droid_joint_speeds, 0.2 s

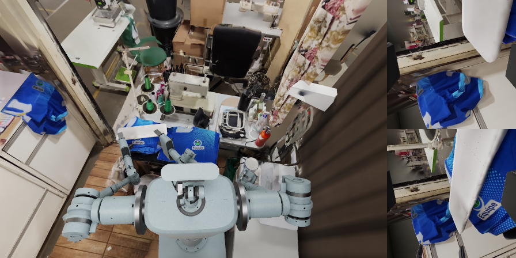R joints 125 -103 -144 -70 -12 39 132, 523 199 198, 76 53 -38, -38 -11 -92, 88. L joints -80 -61 141 -114 61 79 8, 512 434 197, 86 38 -35, -38 1 -93, 88. Camera -148 6 1431, 51 -3 -86, -4 -100 1

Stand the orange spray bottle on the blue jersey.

[0.03, 0.01, -0.01, -0.01, 0.08, 0.02, -0.04, 0.00, -0.03, 0.04, 0.05, 0.00, -0.02, 0.04, -0.03, 0.00]
